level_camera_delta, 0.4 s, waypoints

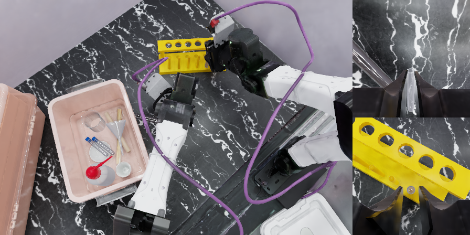R 111 681 427, -46 51 72, 84 -2 55, 23. L 11 739 255, -14 88 46, 69 -24 68, 11. Camera 776, 0 95 30, 100 -1 0

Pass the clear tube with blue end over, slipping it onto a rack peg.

R490450436510503509499 L491434501503495477489
